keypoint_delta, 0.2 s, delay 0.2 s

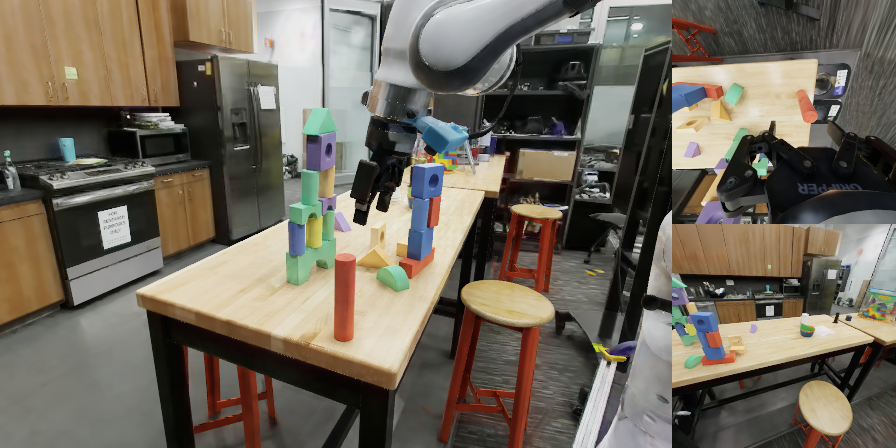R 62 181 617, -17 98 9, -48 0 -87, 88. Camera 399, 0 30 95, 100 -1 0

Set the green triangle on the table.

R493454510491501479520501512
